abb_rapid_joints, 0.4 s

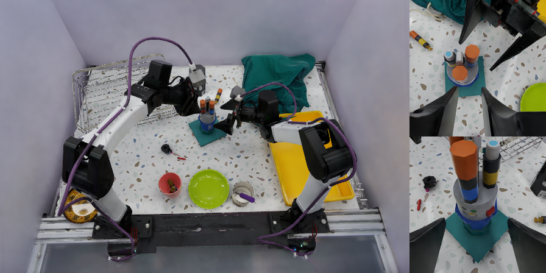R joints 19 101 48 37 -50 -13, 374 -41 135, 34 92 -18, 94 -34 -1, 83. L joints -25 95 82 -29 37 26, 360 38 216, 28 -79 -54, -93 -36 5, 28. Camera -178 23 961, 49 -1 -87, -3 -100 0
T_ROB_R: MoveAbsJ [18.7,101.2,47.7,37.0,-49.8,-12.9], vmax, fine, tool0;
T_ROB_R: g_MoveTo 83.4;
T_ROB_L: MoveAbsJ [-24.9,95.3,81.7,-28.7,37.0,25.7], vmax, fine, tool0;
T_ROB_L: g_MoveTo 28.2;

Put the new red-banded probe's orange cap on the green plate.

T_ROB_R: g_MoveTo 83.7;
T_ROB_L: MoveAbsJ [-24.4,95.3,82.3,-26.8,36.5,26.4], vmax, fine, tool0;
